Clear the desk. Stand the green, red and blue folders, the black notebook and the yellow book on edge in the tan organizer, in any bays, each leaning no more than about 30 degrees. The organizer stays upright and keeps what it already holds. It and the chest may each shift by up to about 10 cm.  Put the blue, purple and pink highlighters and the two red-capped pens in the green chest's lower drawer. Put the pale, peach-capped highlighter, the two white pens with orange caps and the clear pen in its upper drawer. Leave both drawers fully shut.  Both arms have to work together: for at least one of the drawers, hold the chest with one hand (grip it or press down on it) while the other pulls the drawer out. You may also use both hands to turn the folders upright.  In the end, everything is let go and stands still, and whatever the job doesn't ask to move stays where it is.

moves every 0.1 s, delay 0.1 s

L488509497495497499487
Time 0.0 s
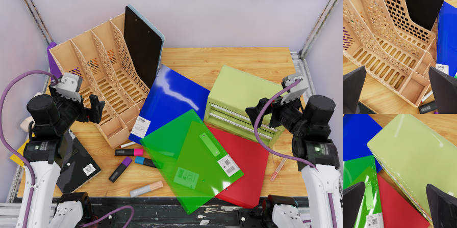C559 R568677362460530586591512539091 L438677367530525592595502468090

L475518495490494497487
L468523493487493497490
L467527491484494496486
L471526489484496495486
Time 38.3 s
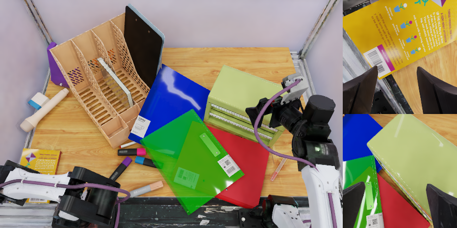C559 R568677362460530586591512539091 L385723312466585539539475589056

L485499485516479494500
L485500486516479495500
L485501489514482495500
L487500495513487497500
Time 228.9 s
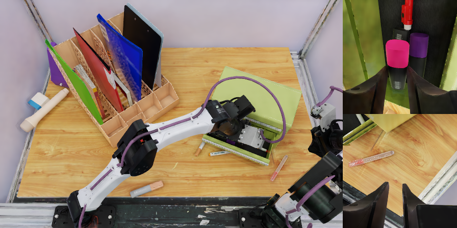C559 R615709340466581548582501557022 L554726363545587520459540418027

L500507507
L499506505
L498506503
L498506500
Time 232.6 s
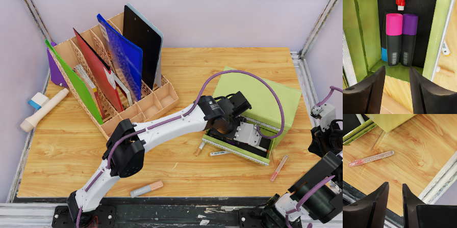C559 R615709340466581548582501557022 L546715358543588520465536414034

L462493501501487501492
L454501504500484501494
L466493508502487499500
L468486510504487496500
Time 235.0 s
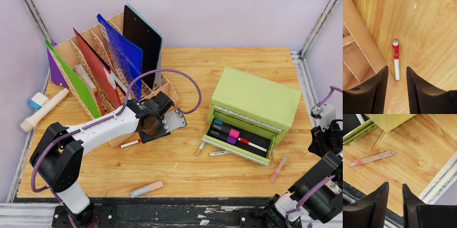C559 R615709340466581548582501557022 L479725357513595528531523408026

L485501504502496502500
L490504503501498503500
L491507504500498503500
L491510503500498504500
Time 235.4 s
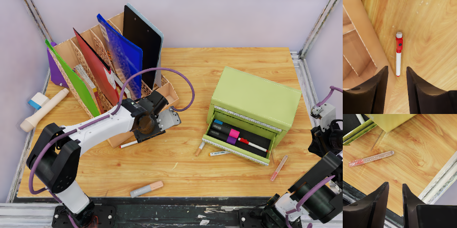C559 R615709340466581548582501557022 L475725358511595528536523409026

L491512503499499505500
L491514503499499505500
L491514503499499505500
L491512503499499505500
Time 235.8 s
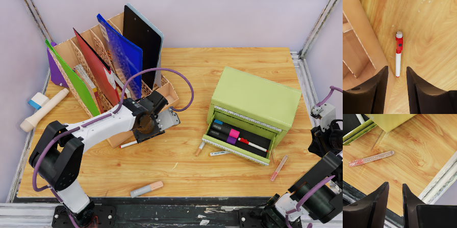C559 R615709340466581548582501557022 L474728358509596526537521409026

L492509503499499504500
L493507502500500504500
L494504502501500503500
L495502502
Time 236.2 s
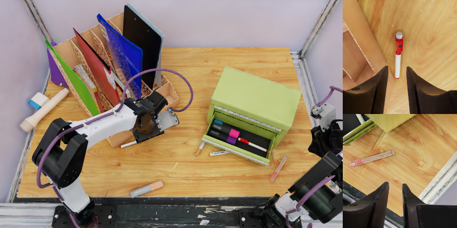C559 R615709340466581548582501557022 L473730358507597525537520409026

L495502502
L495502502
L496502502
L496502501
L497502501
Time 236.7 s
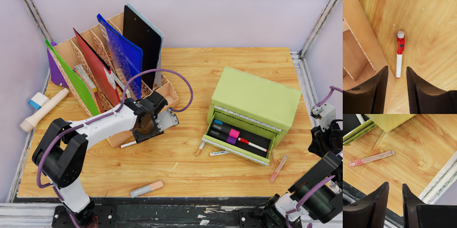C559 R615709340466581548582501557022 L472730359506596526537522410026

L498502500
hold
hold
hold
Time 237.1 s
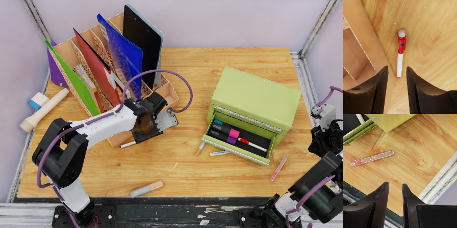C559 R615709340466581548582501557022 L472731359505596526537522410026

L500509501497501502500
L500516502495501504500
L500521502494502505500
L501514504496501503500
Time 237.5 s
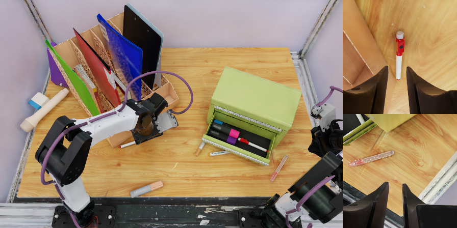C559 R615709340466581548582501557022 L471734358502597522536520409026

L504506506498501501500
L506501508
L507502509500501499500
L506501508500501499500
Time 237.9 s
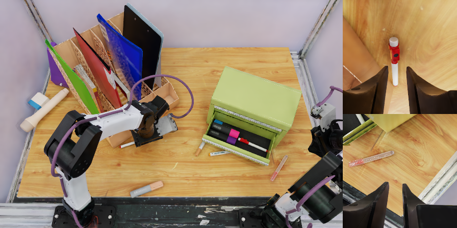C559 R615709340466581548582501557022 L470739358498598518534517408026

L506501507499500500500
L507501507
L507502507499500500500
L506500506
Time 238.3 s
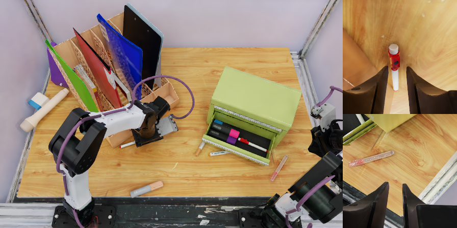C559 R615709340466581548582501557022 L470742359496599516534516407026

L505500505
L505500504
L505500503
L505500503
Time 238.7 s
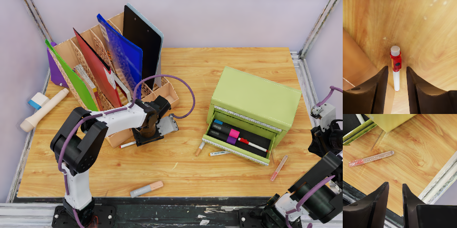C559 R615709340466581548582501557022 L470742359496599515534516407026

L505500503
L505500503
L504500502
L504500502
L503500502
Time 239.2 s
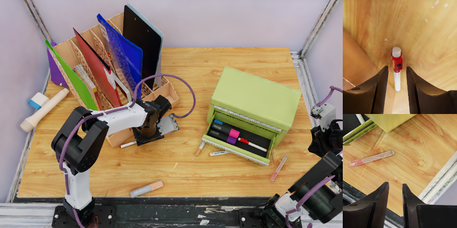C559 R615709340466581548582501557022 L470742360495599515534516407026

L503500501
L502500501
hold
L502500501500500499475
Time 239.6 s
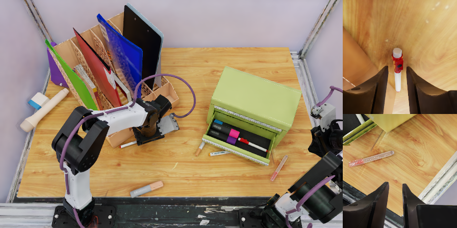C559 R615709340466581548582501557022 L470742360495599515534516407026

L502500501500500499475
L501499500500500499485
L500499499500500500491
L500499499500500500491
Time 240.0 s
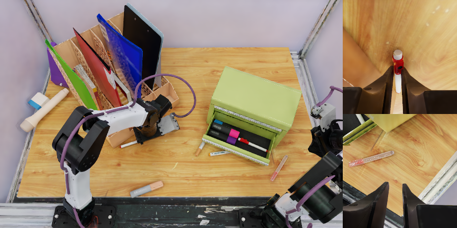C559 R615709340466581548582501557022 L471742360496599516534516407011

L500499499500500500491
L502481498504500496491
L503464497509500492491
L518455495510503489491
L532449492511506488491
L542460491507508490491
L548473488503509493491
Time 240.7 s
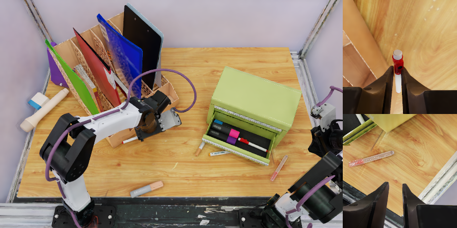C559 R615709340466581548582501557022 L476732361507597525532522408011

L545478489501508494491
L527487491499504497491
L526491490498504498491
L529491489498504499491
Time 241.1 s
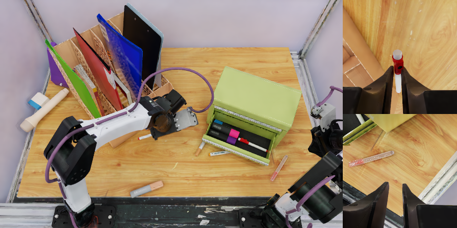C559 R615709340466581548582501557022 L490725360517594528525523406011

L538487489499506498491
L530488490500505498490
L530488488499505497491
L529488489499505498490
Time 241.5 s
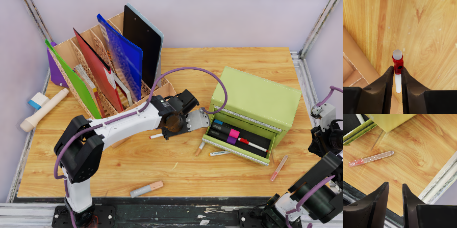C559 R615709340466581548582501557022 L502723359522594527519523404011

L538485491500506497491
L529489492500504498490
L530489488499505497490
L530489488499505498490
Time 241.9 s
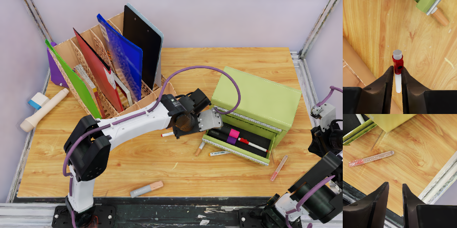C559 R615709340466581548582501557022 L512719358528592526514523404011

L538485490499507497490
L528488492500505497490
L529489488499506498490
L529489487499507498490
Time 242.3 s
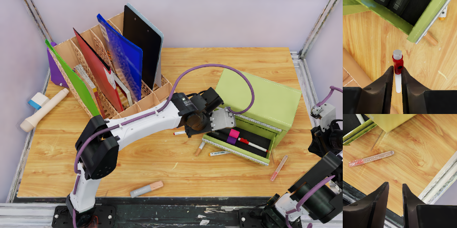C559 R615709340466581548582501557022 L523716357534591525509523403011

L539485490500508497490
L529489490500506498490
L528489488500507498490
L529489488500508498490
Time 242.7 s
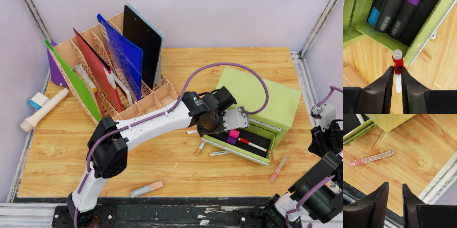C559 R615709340466581548582501557022 L534713357539589524505524403011

L538485489500509497490
L529488489500508498490
L529493487500508499490
L529497488500509500490
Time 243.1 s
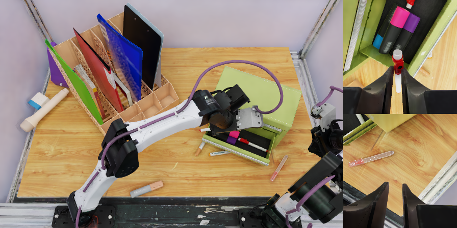C559 R615709340466581548582501557022 L545710356545586522500525403011

L527496491500507499490
L522510493500506500491
L512522494499505502490
L507518496499504502490
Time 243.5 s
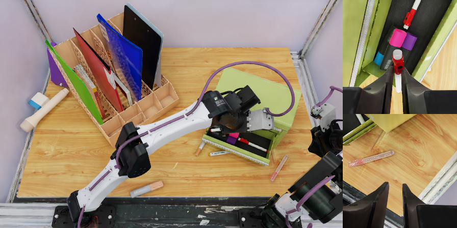C559 R615709340466581548582501557022 L554711356549585520495525403011

L507519499500503500490
L507518501
L507517502
L507514501
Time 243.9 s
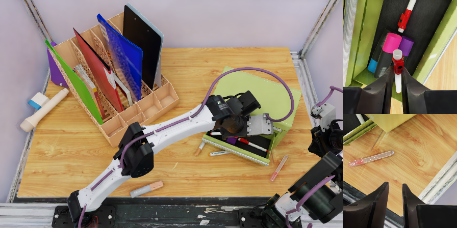C559 R615709340466581548582501557022 L555718356547587517492523403011

L507508501
L505508501
L503509501
L502512501
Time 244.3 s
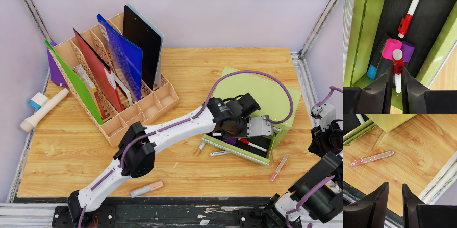C559 R615709340466581548582501557022 L557721356549585518492524403011

L501512501
L501513501
L500515502
L500512502
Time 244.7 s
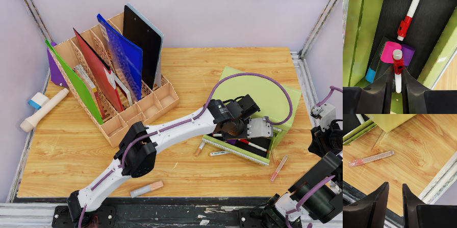C559 R615709340466581548582501557022 L557723356549585518492525403011

L500508501
L499506501
L499504501
L499504501
